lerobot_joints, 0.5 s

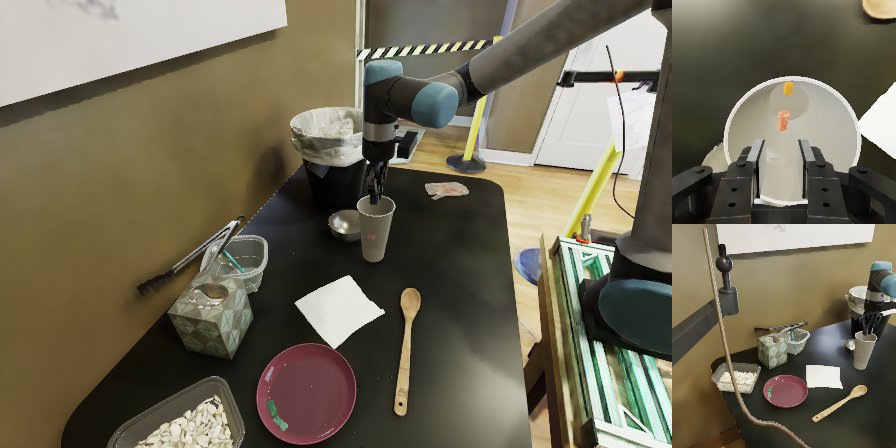R joints -206 -73 111 -128 -90 154, 536 -110 200, 0 0 -100, 0 100 0, 22. Camera 346 562 637, 33 -73 -60, -92 -39 -3
{"j1.pos": -205.7, "j2.pos": -73.3, "j3.pos": 111.1, "j4.pos": -127.6, "j5.pos": -90.1, "j6.pos": 154.1, "grip.pos": 26}

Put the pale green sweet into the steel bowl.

{"j1.pos": -201.3, "j2.pos": -77.3, "j3.pos": 108.8, "j4.pos": -121.2, "j5.pos": -90.1, "j6.pos": 167.6, "grip.pos": 25}
